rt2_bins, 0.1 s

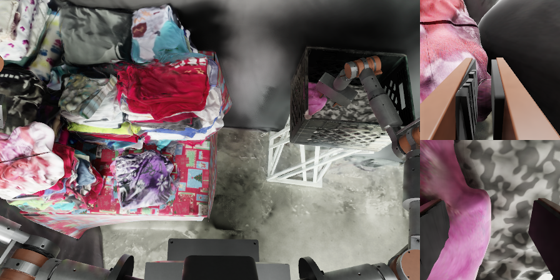R 685 -480 127, 15 -12 -98, -62 -78 0, 55. L 355 660 498, -41 37 -83, -8 90 43, 9. Camera 54 13 1268, 36 1 -93, 1 -100 0

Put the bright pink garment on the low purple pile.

0 128 128 128 128 128 128 58 131 132 120 131 128 129 255
